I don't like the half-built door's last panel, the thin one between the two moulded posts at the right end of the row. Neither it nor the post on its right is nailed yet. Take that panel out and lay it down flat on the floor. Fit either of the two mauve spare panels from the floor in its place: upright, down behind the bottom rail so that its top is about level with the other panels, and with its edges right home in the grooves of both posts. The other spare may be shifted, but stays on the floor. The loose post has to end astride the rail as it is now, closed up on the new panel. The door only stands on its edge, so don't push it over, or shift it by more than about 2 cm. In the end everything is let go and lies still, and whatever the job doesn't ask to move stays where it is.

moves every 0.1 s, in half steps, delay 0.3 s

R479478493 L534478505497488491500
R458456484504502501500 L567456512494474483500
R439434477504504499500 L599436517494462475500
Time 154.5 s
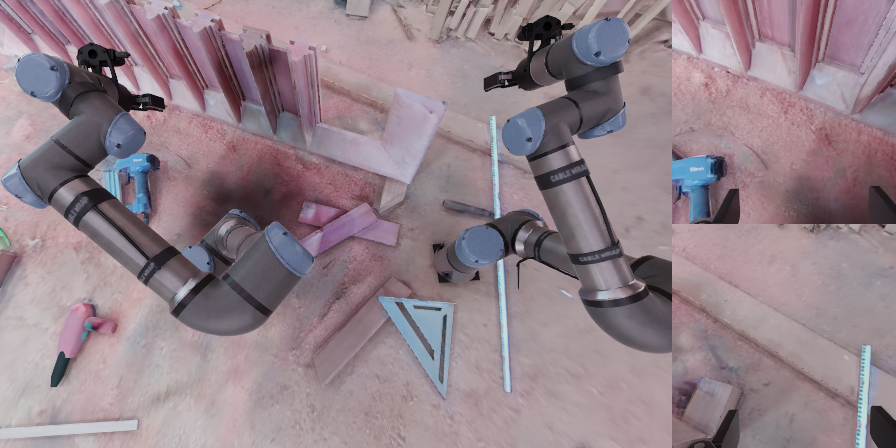C570 R608670407495587549600501509088 L375670392495587549600502506088

R427420473506504499500 L620422520492454471500
R420414470508504499500 L632416522491450468500
R418410469508504499500 L636412523491448466500
R416408467508504499500 L640410523489446466500
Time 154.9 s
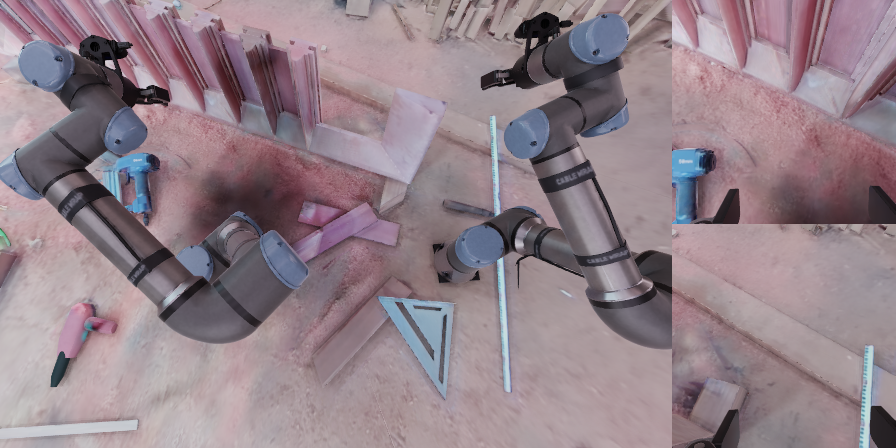C570 R604666405495587550600501509088 L381666393496588548599496515088

R416406467508504499500 L640410523489446466500
R416406467508506499500 L640410523489446466500
R416406467508506499500 L642410524491446466500
R416408469508506499500 L642410524491446466500
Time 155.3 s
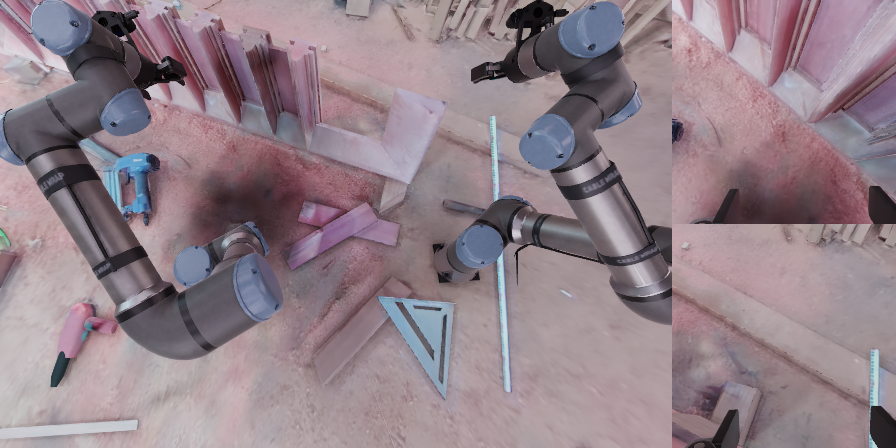C570 R595657402496586552600500507088 L395657395498590544593485533088

R414408469508504499500 L642410522491446466500
R414408469508504499500 L642408522489446466500
R414408469508504499500 L642408522489446466500
R414408469508504499500 L642410524489448466500
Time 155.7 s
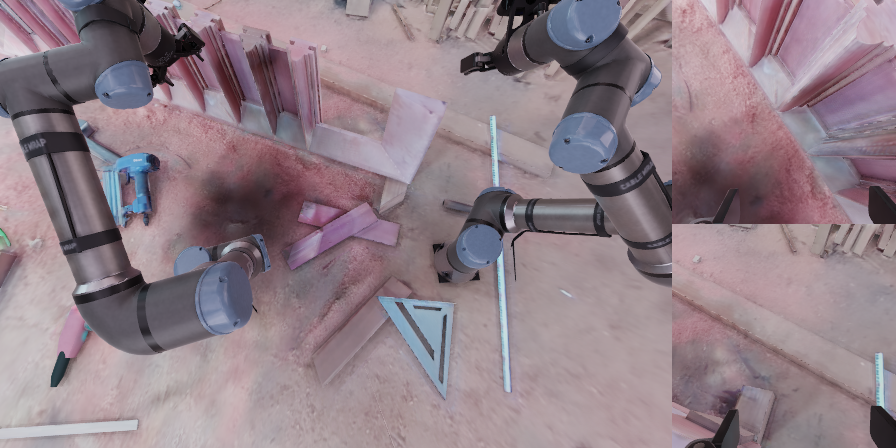C570 R584645397498584555600499505088 L414644399503592540579474556088

R414408469506504499500 L642410524489448466500
R414408469506504499500 L642410524491448466500
R414408469506504501500 L642410524491446466500
R433430476506504501500 L609432517492458474500
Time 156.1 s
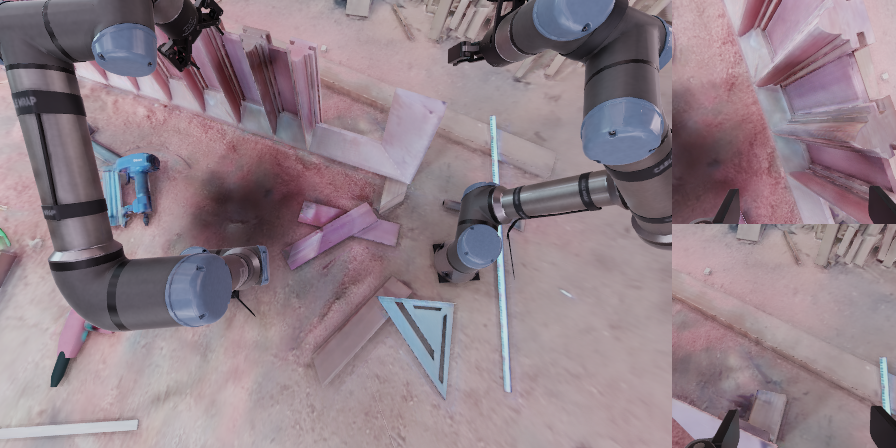C570 R575635394499582557600499503088 L429635401507593537562467571088

R454452483 L575454511494472483500
R473472490 L542474504496484489500
R486486496 L522488503499492494500
R494492497 L510494502
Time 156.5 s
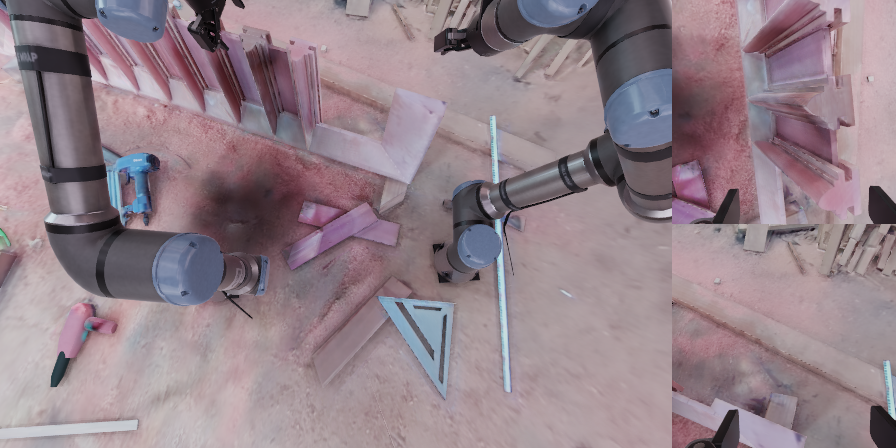C570 R564624390501581559600498501088 L447623404512593536539463584088

R498496500 L506498501
hold
hold
hold
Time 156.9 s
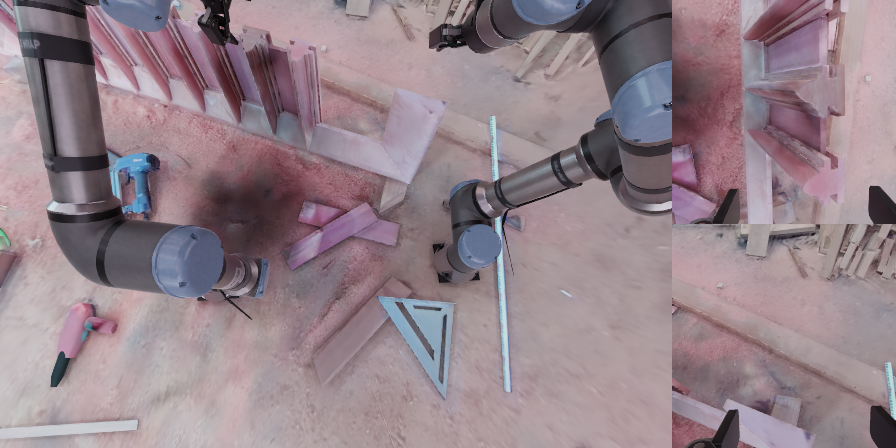C570 R562621389501580560600499500088 L451621405513593535533462587088

hold
hold
hold
hold
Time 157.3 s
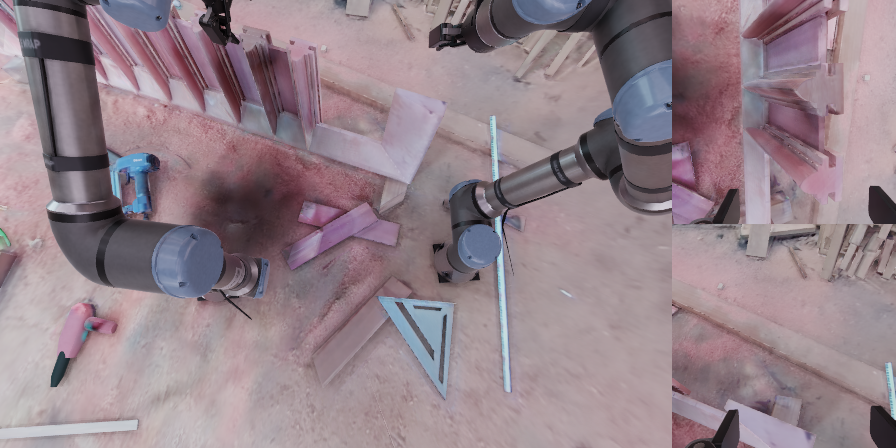C570 R561621389501580560600499500088 L451621405514592536532462587088

hold
hold
hold
hold
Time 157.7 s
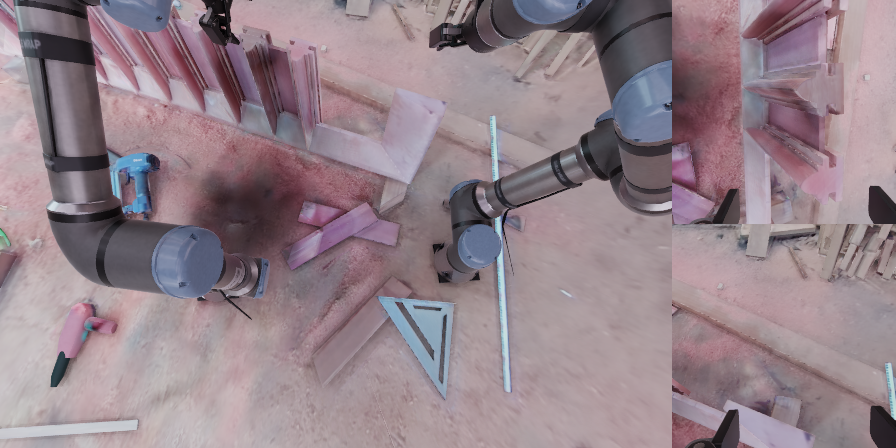C570 R562621389501580560600499500088 L451621405514592535533462586088

L505524521493500503500
L518588567477500507500
L538676623457500514500
L537664613460500512500
L550724635449500518500
L542674599461500514500
L547704600457500518500
L542684581463500517500
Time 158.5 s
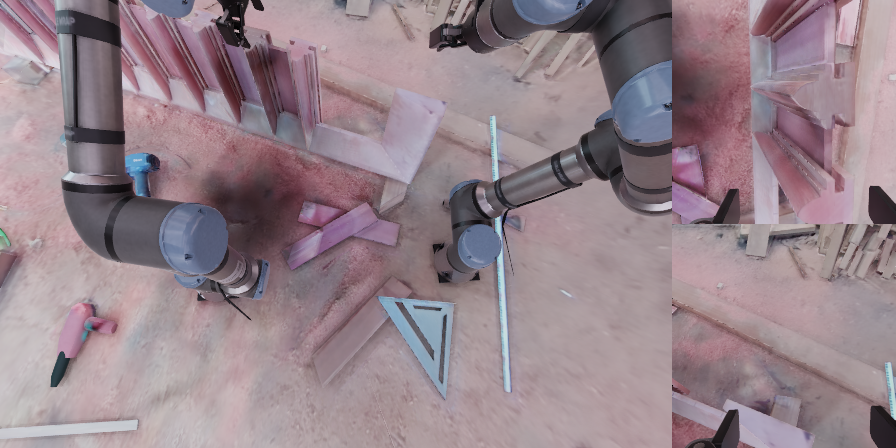C570 R562621389501580560600499500088 L454636416510597523534475591088

L532642557472500512500
L523594536480500509500
L513554520489500504500
L509528509493500503500
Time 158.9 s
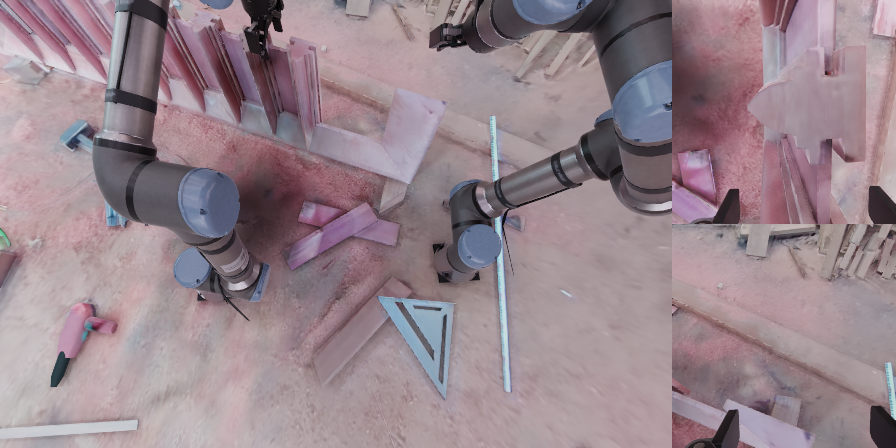C570 R562621389501580560600499500088 L459658428503600506535493593088

L505512505
L504506503
hold
hold
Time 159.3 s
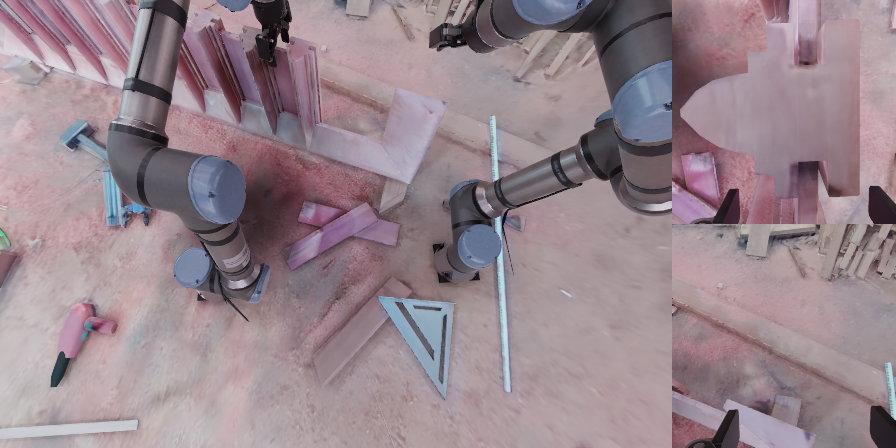C570 R562621389501580560600499500088 L461667431500600500535500594088

hold
hold
hold
R479506505
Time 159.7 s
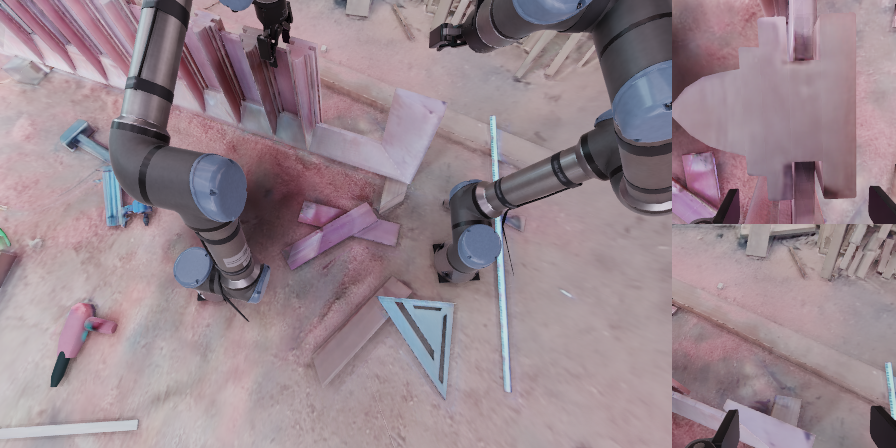C570 R562621389501580560600499500088 L461668431500600499535501594088

R427522517507506497500
R347552533513512496500
R261598553523518493500
R291590545521516495500
R238638557527518494500
R306612541521514495500
R259668552527516494500
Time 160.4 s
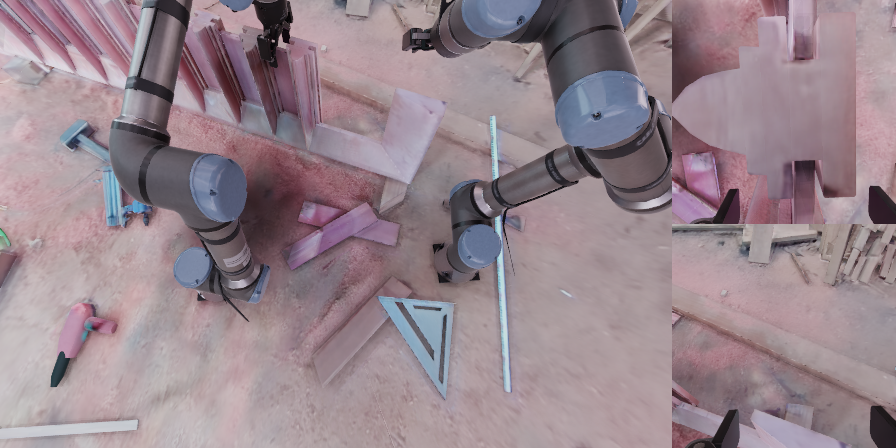C570 R546626393504577563600497496088 L461668431500600500535500594088

R318636539523512495500
R280698550531516495500
R334660538525512498500
R309722546531512497500
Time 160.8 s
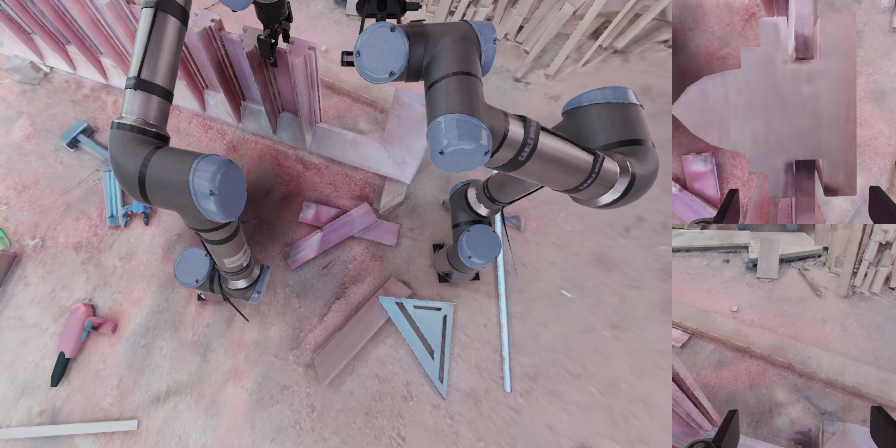C570 R519641399511570570599496489088 L461668431500600500535500594088

R359676533523510497500
R348730540529510498500
R391678528522506499500
R390720532529506498500
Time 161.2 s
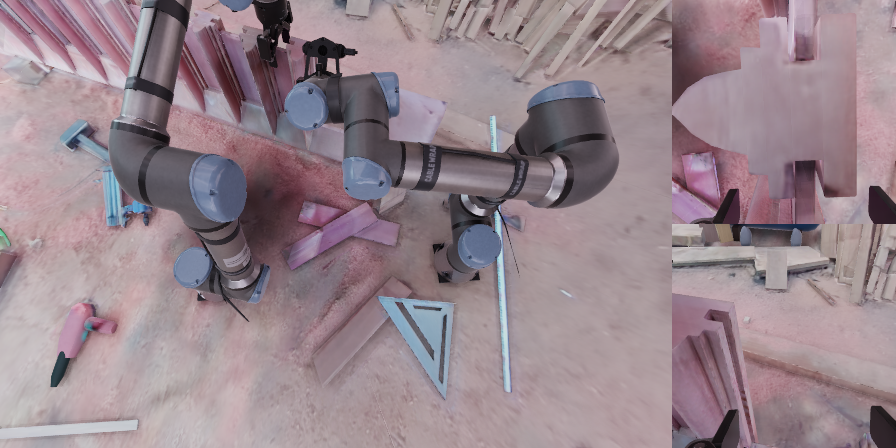C570 R496662404516562577598496483088 L461668431500600500535500594088

R402736532531506499500
R428692523524504500500
R442684522522502499500
R461642514516502500500
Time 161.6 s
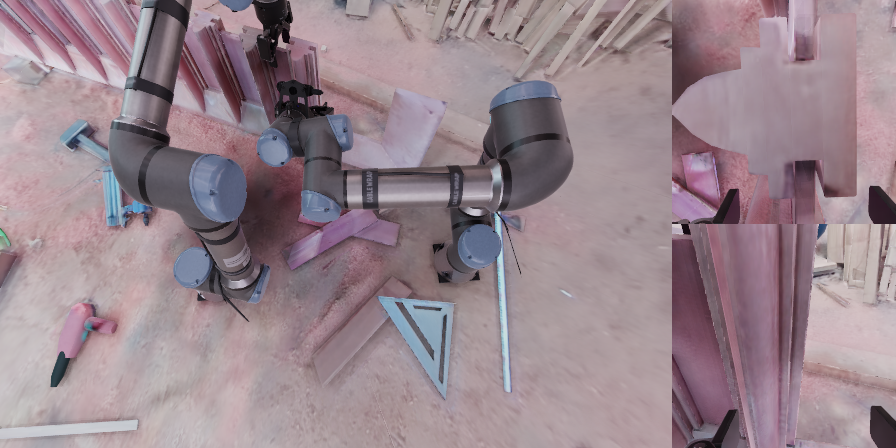C570 R480686408519553583598498479088 L461668431500600500535500594088

R476600509512500500500
R485564506508500499500
R493536503
R496518499
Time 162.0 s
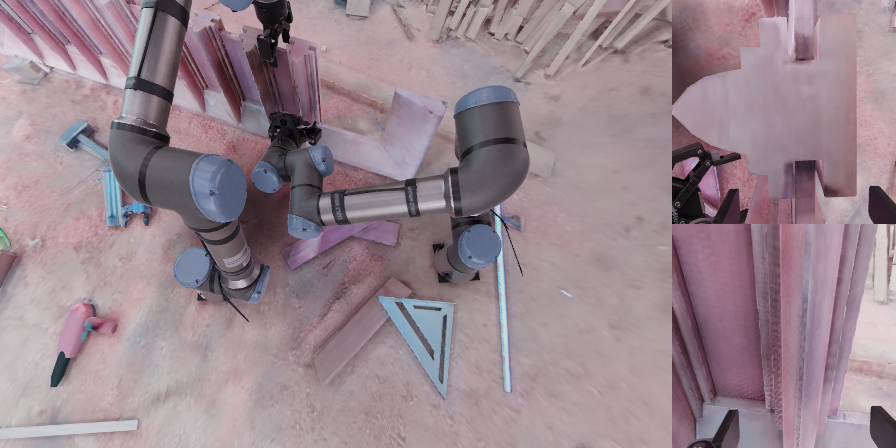C570 R472708411520545587597500478088 L461668431500600500535500594088

R498510500
R500506498
hold
hold
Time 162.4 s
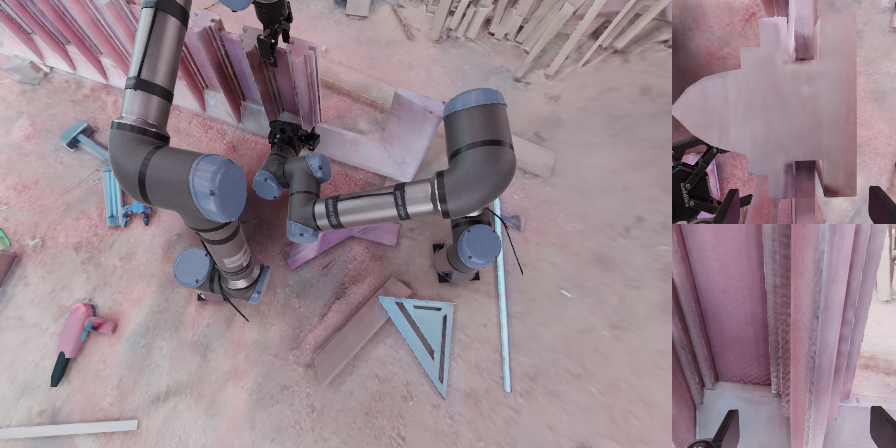C570 R471714412520542588597500478088 L461668431500600500535500594088

hold
hold
hold
hold
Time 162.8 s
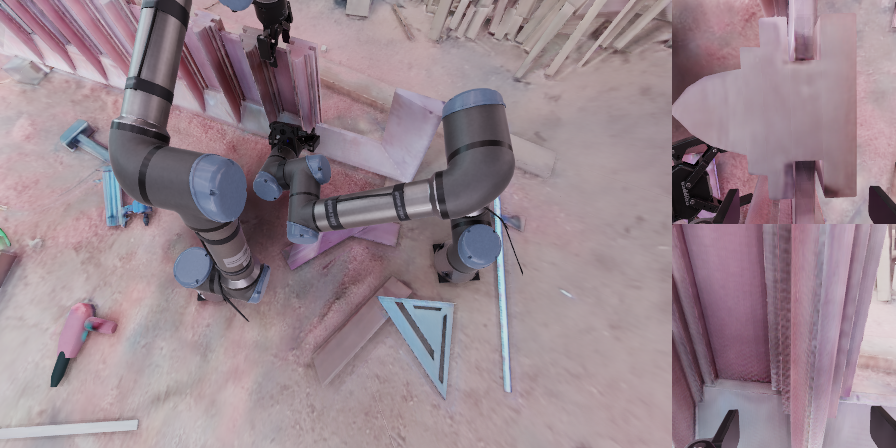C570 R471715412520542589598500478088 L461668431500600500535500594088

R507502509500504500500 L500498498
R513506518500506500500 L500496498
R518508527500510502500 L500496498500502500460
R521510536500512502500 L500496498502502500460
R522512540500514502500 L500498498502502500460
R522512542500514500500
R520512541500514500500 L500498498500500500460
R520512543500514500500 L500498498500500500460
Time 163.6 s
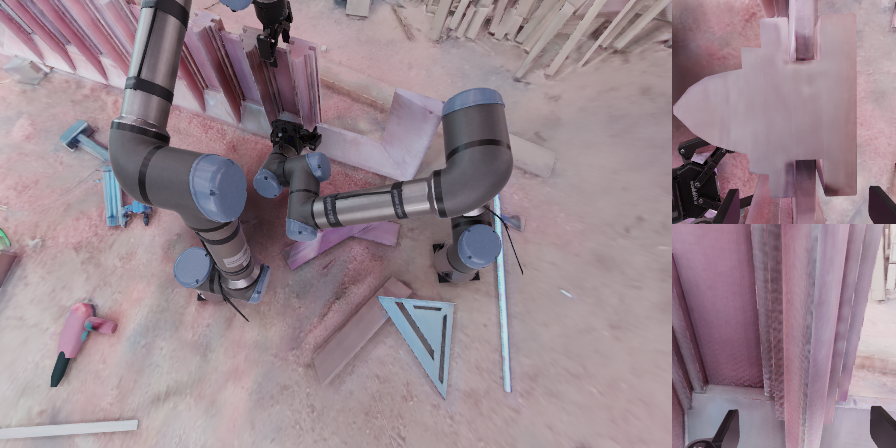C570 R473716414523542588597500475088 L461667431500600500535500594083

R518512543500514500500 L500498498500500500460
R517512545500514500500 L500500498500500500460
R513510534500510500500 L500498500500500500460
R509506524500508500500 L500500500500500500469
